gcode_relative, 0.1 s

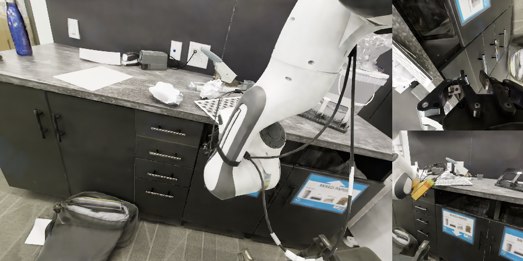R 593 142 -49, 76 9 -64, -58 53 -62, 37. Camera 32 367 358, 82 -24 -52, -18 -97 18

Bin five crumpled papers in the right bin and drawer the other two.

G91 G1 X15.2 Y18.1 Z2.7 A-1.5 B-1.0 C2.6 S36.2
